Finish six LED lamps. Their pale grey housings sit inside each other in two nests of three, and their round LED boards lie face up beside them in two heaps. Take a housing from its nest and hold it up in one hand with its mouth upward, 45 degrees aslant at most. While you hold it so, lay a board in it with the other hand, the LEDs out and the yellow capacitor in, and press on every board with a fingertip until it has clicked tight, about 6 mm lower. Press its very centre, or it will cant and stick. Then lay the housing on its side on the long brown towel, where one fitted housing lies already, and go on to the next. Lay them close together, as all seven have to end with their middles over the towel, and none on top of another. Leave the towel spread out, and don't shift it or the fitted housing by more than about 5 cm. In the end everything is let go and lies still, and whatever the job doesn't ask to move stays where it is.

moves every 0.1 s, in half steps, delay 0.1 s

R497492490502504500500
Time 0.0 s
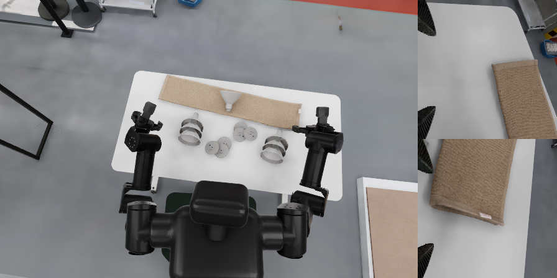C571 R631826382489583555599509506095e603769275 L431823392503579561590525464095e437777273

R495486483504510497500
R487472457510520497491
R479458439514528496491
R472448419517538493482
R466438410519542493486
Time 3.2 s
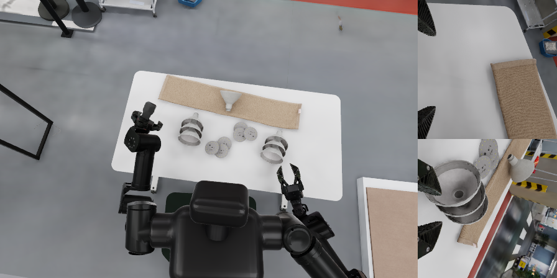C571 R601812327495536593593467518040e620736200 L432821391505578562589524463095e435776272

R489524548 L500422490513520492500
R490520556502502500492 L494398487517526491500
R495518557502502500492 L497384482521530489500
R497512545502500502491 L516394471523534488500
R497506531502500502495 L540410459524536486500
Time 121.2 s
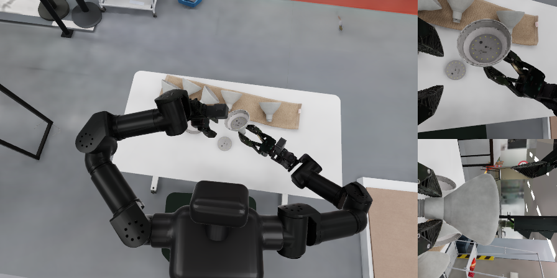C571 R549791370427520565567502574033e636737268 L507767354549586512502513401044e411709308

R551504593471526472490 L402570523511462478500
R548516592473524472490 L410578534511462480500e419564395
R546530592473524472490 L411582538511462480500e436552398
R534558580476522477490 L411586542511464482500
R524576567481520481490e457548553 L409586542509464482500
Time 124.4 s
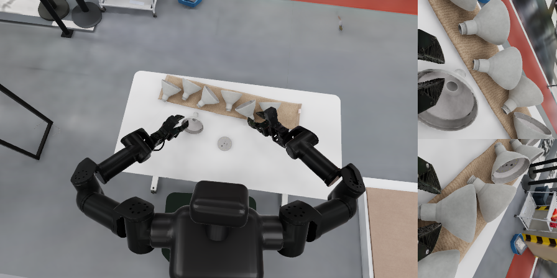C571 R565811391456558569583496556045e632737277 L478821388550557565569518430005e399743284

R520398444527470504500 L502500500502500500495
R517410437529468504500 L506500497
R506420430529466504500 L506500497
R484452423529464504506 L499488496
R468474420531464503506 L495476495
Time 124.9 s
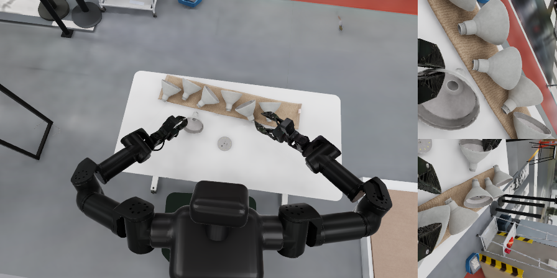C571 R564786375432536564562481576046e641725264 L478820387550557565569519430005e398742283

R457494414529464504510 L486446490500500500496
R453496414529466504507 L483418484498502498496
R451496416529466506509 L518406469484510490496
R447492417529464508506 L553410451471516484496
R455494430525468504507e488540498 L577416446465520481496
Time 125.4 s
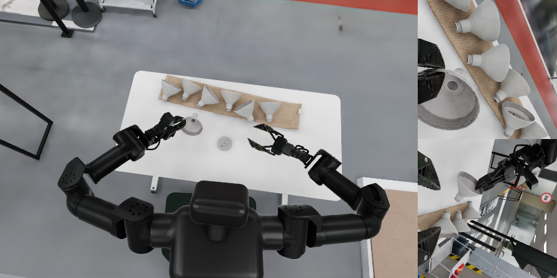C571 R551782353412516545536460584058e641728262 L481805378558562553565505424005e394734283

R461494441521474505505e488538498 L579428448462522479496
R474496461515484504505 L583432449462522479496e524504541
R484500476508490501500 L580434451462520479496e531508546
R495496491504496501500 L583432449460520478496
L581434449461520480496
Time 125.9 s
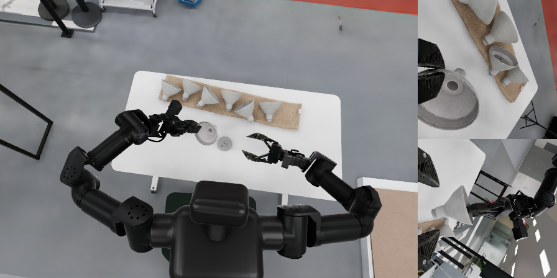C571 R544781343406509533525451583064e639734262 L502789362576563516546464419005e399732292

L572440457465518483496
L563448462469516484496
L543464475480510489496
L526478484489506492496
L509492493493504497496
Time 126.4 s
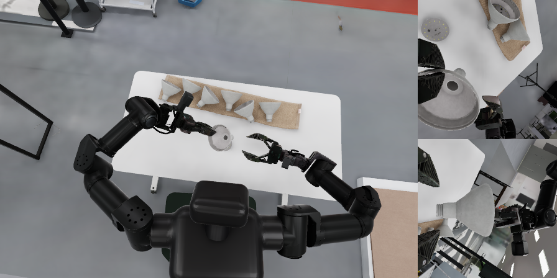C571 R544781343406509534525451583064e639734262 L516778353584554492531441425005e408732302

L504498497
hold
hold
hold
R491502505
R483502509
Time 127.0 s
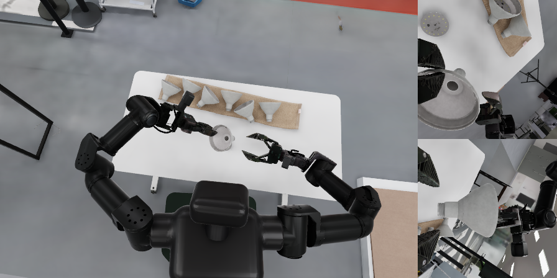C571 R544782343406509534525451583064e638735263 L517778353584553491530440426005e408732303

R464502516
R449500522
R439496523500498502489
R441496523500498502489
R456498515502498502487
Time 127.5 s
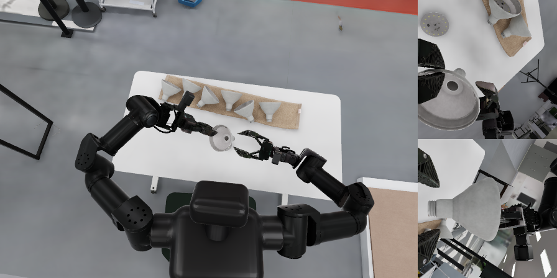C571 R533783349406509534526452584057e636740266 L517778353584554491530440426005e408732303

R471498508502498502492
R487500506500500500460
R496500503500500500460
R498498498500500500460
R500498500500500500467
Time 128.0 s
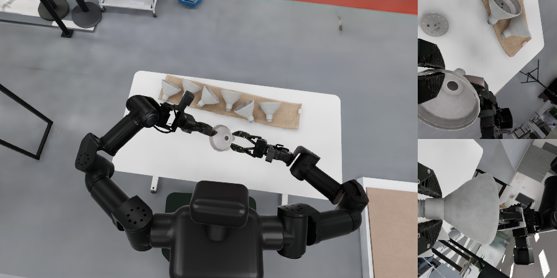C571 R529783350406508533525451584033e634743268 L517778353584554491530440426005e408732303

R500498500500500500467
R500498500500500500467
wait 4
L500500500500498500526
L500500500500498500526
L500500500500500500522
L499498504500500500509
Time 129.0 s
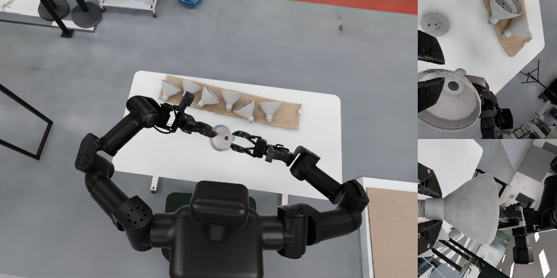C571 R529783350406508533525451584033e634743268 L517778352584554490530440426027e408732303

L499498504
hold
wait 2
L490492502
L478484501
L448476506503494504509
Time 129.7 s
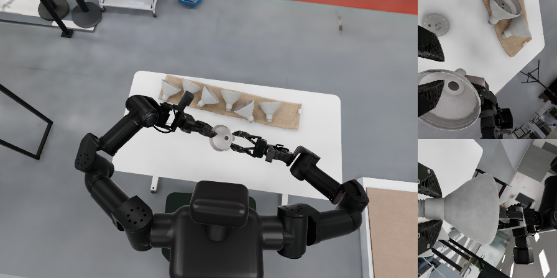C571 R529783350406508533525451584033e634743268 L513776353584554491531440426030e406731301

L429474509503490506509
R510500500499500504490 L441514509505476517518
R522500501495502507490 L466558503506464529514
R542504500488506514490 L482578489505464532520
R556502498483508519490 L485576492505462532514
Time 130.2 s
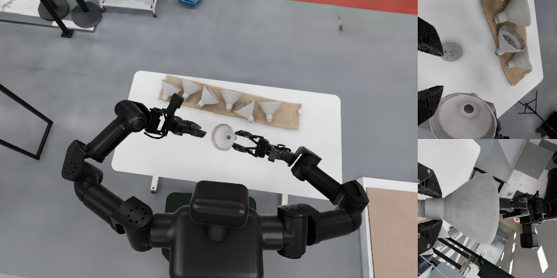C571 R533781350406503535530456585033e634743267 L502784356571569514559453434050e401731295

R566510498479510519490 L500582490505462530520
R568508498481510521490 L518590485503462530514e526560496
R568510498481510521490 L550596482503464530518e557582516
R568510498479510521490 L574598483502464528513
R566508498481508521490 L588598481502468526515
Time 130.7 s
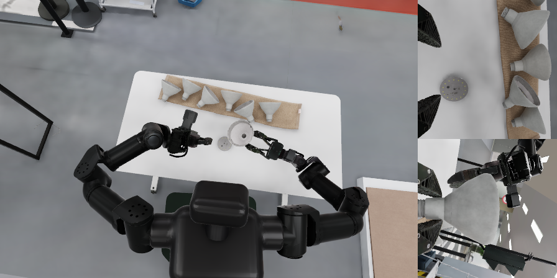C571 R551781351410491544544478587033e634743263 L508806357538584540589479460075e411745295

R564508498481508519490 L592596482504470524510
R548508497486506514490 L587584485503474522511
R532506495491504509490e499506482 L577578484501476520508
R514504496495502505490e498506486 L550554494502482514507
R504504497 L531536493499490508500
